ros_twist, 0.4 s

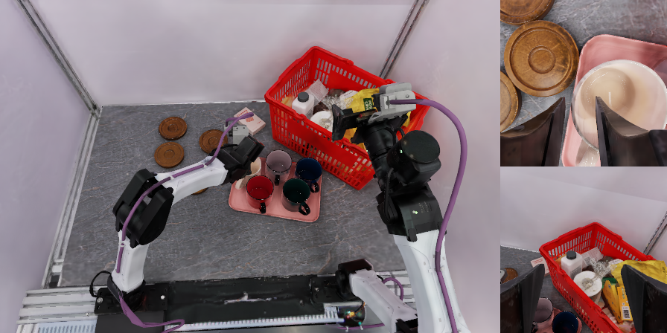R 294 -262 481, 98 14 12, 13 -98 12, 84. L 393 -1 83, 71 2 -71, 0 -100 -3, 30. Camera -138 -13 967, 51 -3 -86, -5 -100 1

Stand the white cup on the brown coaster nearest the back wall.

right_twist: {linear: {x: 0.000, y: 0.000, z: 0.000}, angular: {x: 0.00, y: 0.00, z: 0.00}}
right_gripper: {position: 0.084}
left_twist: {linear: {x: 0.000, y: 0.000, z: 0.001}, angular: {x: 0.00, y: 0.00, z: -0.01}}
left_gripper: {position: 0.026}
